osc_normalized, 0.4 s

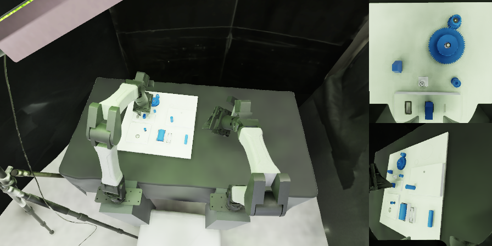R 280 -130 142, 49 57 -66, 5 -77 -63, 60. L 399 197 50, 29 1 -96, -6 -100 -3, 36. Camera -170 -43 932, 52 3 -86, 6 -100 1

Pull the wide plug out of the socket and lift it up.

[0.020, -0.028, 0.025, 0.043, -0.017, 0.037, -0.61, -0.001, 0.009, -0.047, -0.006, 0.002, 0.008, 0.02]
